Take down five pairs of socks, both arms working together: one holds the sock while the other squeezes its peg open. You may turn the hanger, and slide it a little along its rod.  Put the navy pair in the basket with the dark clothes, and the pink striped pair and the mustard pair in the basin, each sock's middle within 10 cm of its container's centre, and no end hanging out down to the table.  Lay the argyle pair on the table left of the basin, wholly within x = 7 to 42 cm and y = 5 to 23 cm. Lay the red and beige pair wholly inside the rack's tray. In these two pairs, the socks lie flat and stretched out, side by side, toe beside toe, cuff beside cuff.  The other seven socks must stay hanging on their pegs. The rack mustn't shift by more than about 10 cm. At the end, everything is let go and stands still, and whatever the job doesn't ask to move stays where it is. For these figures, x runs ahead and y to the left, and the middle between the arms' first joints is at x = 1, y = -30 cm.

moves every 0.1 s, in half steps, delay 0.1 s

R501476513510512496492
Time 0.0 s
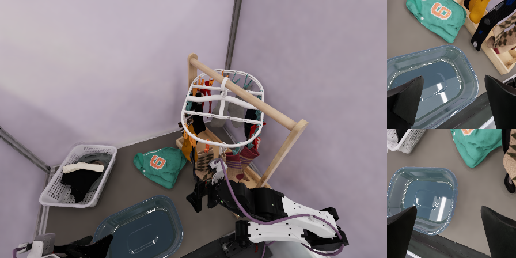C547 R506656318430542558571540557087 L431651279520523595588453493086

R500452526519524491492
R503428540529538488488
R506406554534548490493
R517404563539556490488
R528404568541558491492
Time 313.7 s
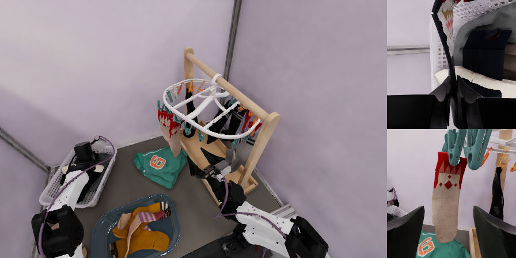C547 R505641351449444566580498560065 L354694374444552565566575497006

L505488515496496516494
L506486516498496514494
L505482515499496513494
L503480514500496511494
L503482514500496511500
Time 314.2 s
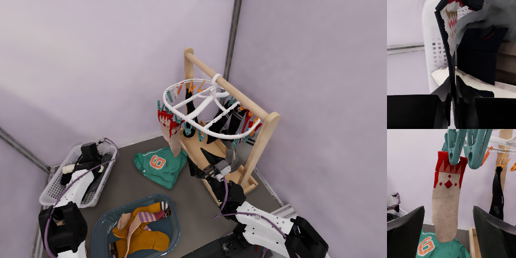C547 R505641351449445566580498560065 L355698375441553561562578492004

L505482513501498509500
L504480510503498508500
L502476510504498506496
L499474508504498506496
L498474510506498507496
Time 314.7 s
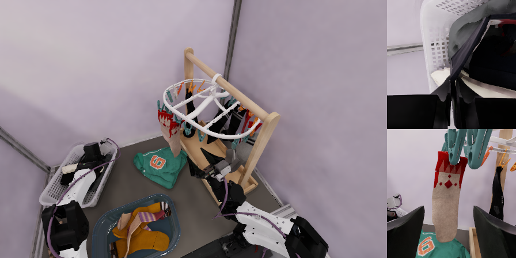C547 R505641351449445566580498560065 L356699375439553559560579491004

L500474511507498505496
L501476509507498505496
L501480509506500502496
L501486507
L500490504
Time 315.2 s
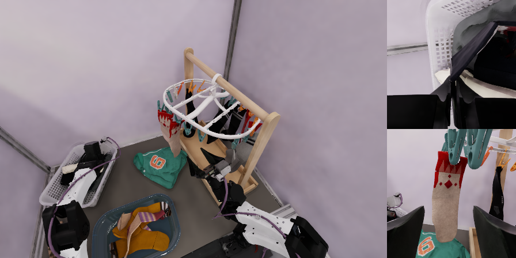C547 R505641351449445566580498560065 L356697376438551560559580492004

L499494502
hold
hold
hold
L500500500500500500532
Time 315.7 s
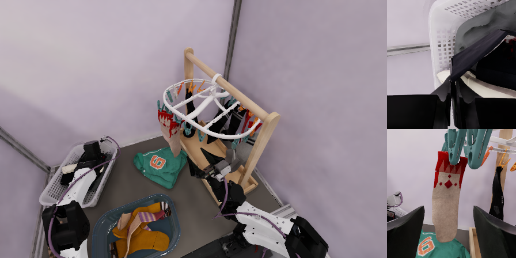C547 R505641351449445566580498560065 L356696376438550560559581493004

L500500500500500500532
L500500500500500500528
hold
hold
hold
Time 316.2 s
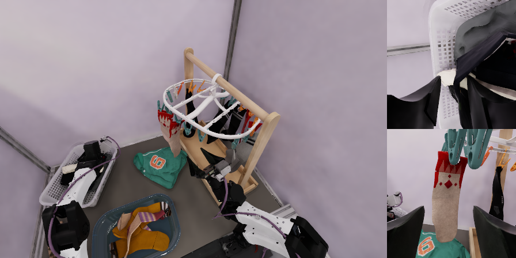C547 R505641351449445566580498560065 L356696376438550560559581493036

hold
hold
hold
L518462482
L539424464
L559398451506502496500
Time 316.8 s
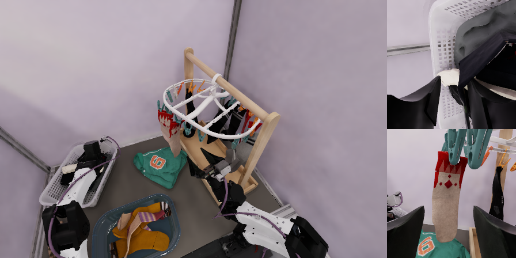C547 R505641351449445566580498560065 L357695376438551560558581492036

L574376437510504491500
L580386438520506482500
L578414442525508476500
L558462455516508476500
L565480464519512471500
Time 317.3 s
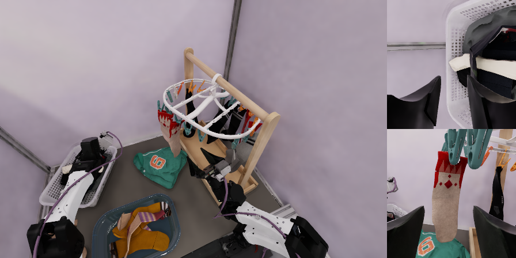C547 R505641351449445566580498560065 L369675368443547567562579498036

L572478472526516468500
L565480475522514472500
L575456477532516470500
L578440480539518469500
L565458479531514472500
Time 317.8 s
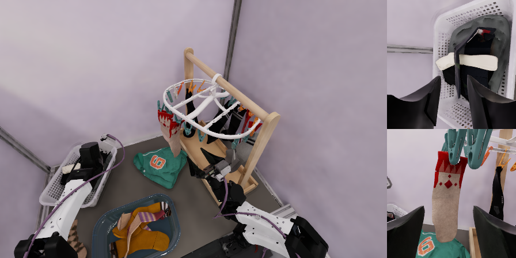C547 R505641351449445566580498560065 L381673363456546577573569501036

L572456478533516468500
L577452482535518467500
L566468482529516471500
L574460479532518470500
L578452478535518467500
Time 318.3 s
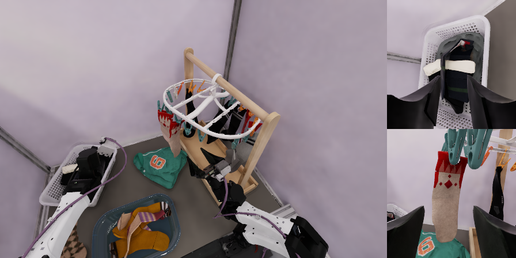C547 R505641351449445566580498560065 L392667360468538587582557505036

L566464477529516471500
L573456476532518470500
L576450478535518467500
L565464479527516472500
L575458477530518469500
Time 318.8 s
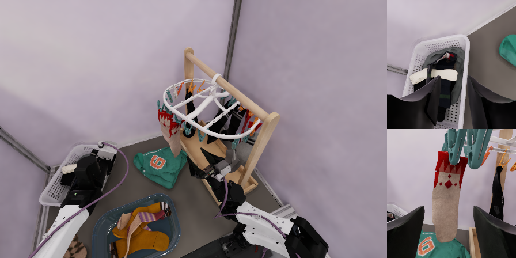C547 R505641351449445566580498560065 L404661355481527594590543506036

L575452475534520466500
L564466477527516472500
L571458475530518469500
L575452475535520467500
L565466475529518473500
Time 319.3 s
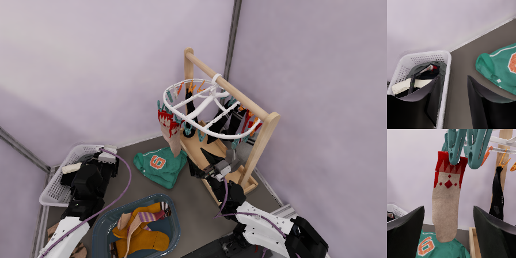C547 R505641351449445566580498560065 L416655352492514599596529504036

L570458473530520469500
L572448472535520469500
L561460473529516473500
L569458470529518471500
L571452471533520468500
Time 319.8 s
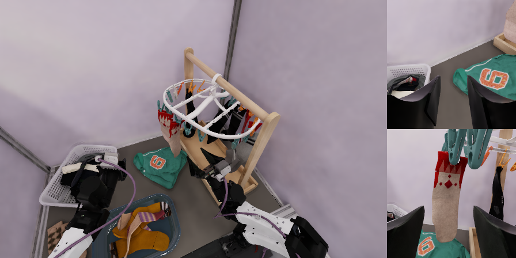C547 R505641351449445566580498560065 L428649349502498600599515498036

L558462474526516474500
L563456483524518478500
L565448495524518480500
L562454497520518482500
L569456511517520490500
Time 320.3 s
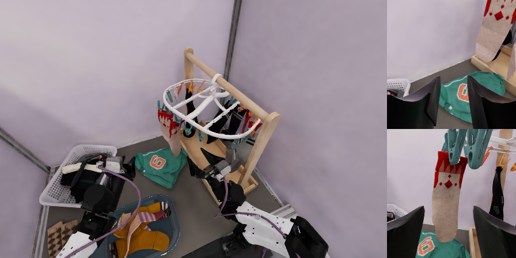C547 R505641351449445566580498560065 L441642347512483598599505488036

L570454525513522495500
L579444533514524497500
L560454523512520498500
L563458520511522500505
L568460524510522502505
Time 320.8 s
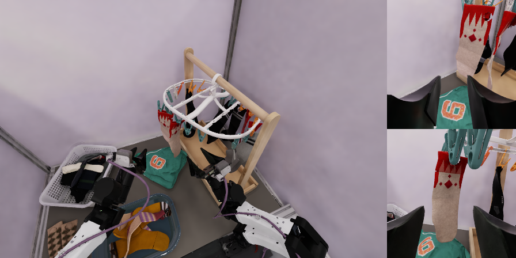C547 R505641351449445566580498560065 L452636352521477595598504480037

L582452532509526504500
L568464524507522503500
L567468521507524505500
L568472524506524507500
L580468531505526509500
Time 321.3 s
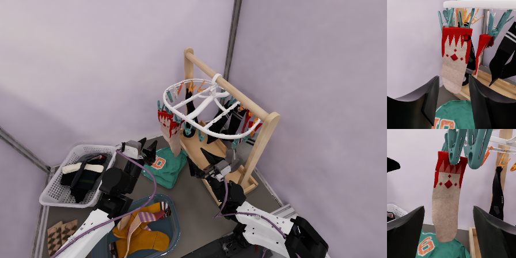C547 R505641351449445566580498560065 L463627358530470591595505470040

L571480523502522510500
L562490517500520511500
L552496515498518510500
L550494516499518508500
L546498515499516508500
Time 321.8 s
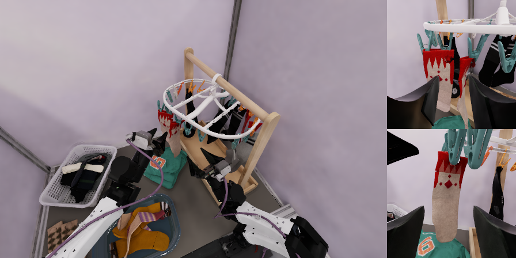C547 R505641351449445566580498560065 L473620363540467586592509461040

L541504511497514507500
L536506508497512507500
L532506507497512507500
L528506505497510507500
L528506505497510507500
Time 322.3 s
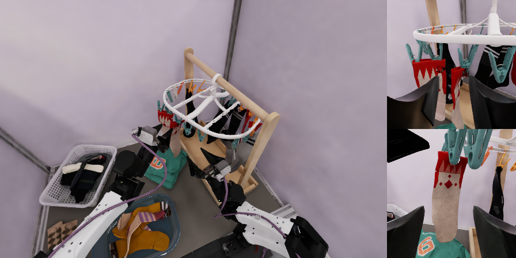C547 R505641351449445566580498560065 L478618365544466583590510457040

L530506506497510507500
L526508504497510507500
L520512504495508507500
L515516500495508507500
L513514501496506505500
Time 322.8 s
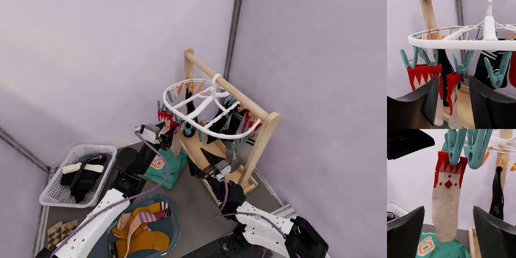C547 R505641351449445566580498560065 L480617366546467582589511455040

L511512500496506505500
L511514500496506505500
L511512500497504503500
L506510500
L504504500
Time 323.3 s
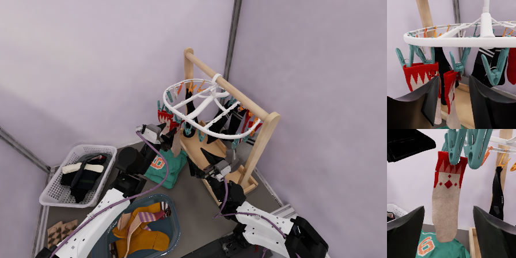C547 R505641351449445566580498560065 L481619366548468582588512453040

hold
hold
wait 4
L514494519502500501507
L530490536502500501507
L540492549500500500506
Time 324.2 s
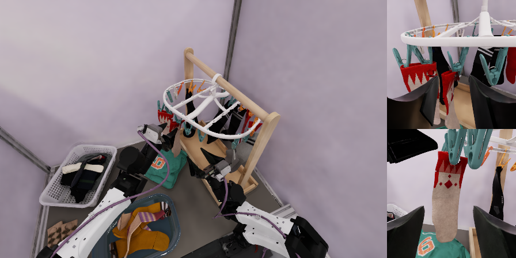C547 R505641351449445566580498560065 L483617368549467581587513453047

L539506551
L529514549495498502500
L523512549495496502500
R487492499500516500500 L512510533495496502490
R473486497498532499500 L503512519495496502490
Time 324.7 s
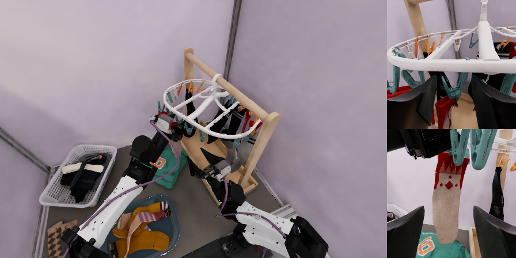C547 R505642351449445567581498559065 L491616377550467580586513451046

R462478497500546500500 L508512492496494500493
R474460506503560503500 L517506475496492498500
R507454514505554509500 L514504476498492499500
R531458513504542512500 L516502468498492499500
R549456507505526515500 L508488464501492498500
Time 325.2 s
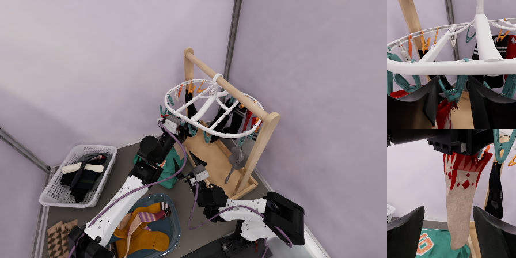C547 R493644350460450577591492542065 L497621375550471581586513451038

R536462502505514515500 L498478464503490497500
R522468500504508510500 L490468468506490496500
R513470499504504510500 L486464470506490496500
R510476498503502508500 L486462472507490494500
R505484498502500505500 L487466473507492494500
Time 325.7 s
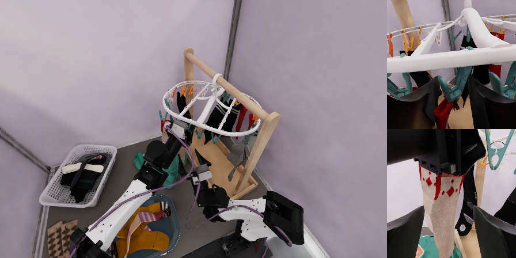C547 R498640351469447579594496535065 L500622372548472583587514454038

R501494498 L490470472507492494500
L490470472506492496500
R496502500 L490468472507492494500
R496504500 L487464475507494494500
R496504500 L481464477507494494500
